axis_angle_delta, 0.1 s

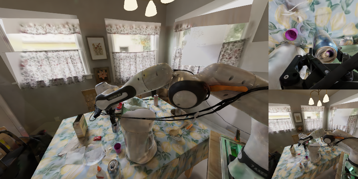R 737 186 170, -7 -14 -99, 82 -57 2, 66. Camera 228 478 663, 63 -69 -36, -75 -66 -7

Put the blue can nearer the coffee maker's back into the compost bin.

position: -0.9 -1.1 6.9; rotation: 0.21 0.40 0.89 3.3; gripper: 6.6
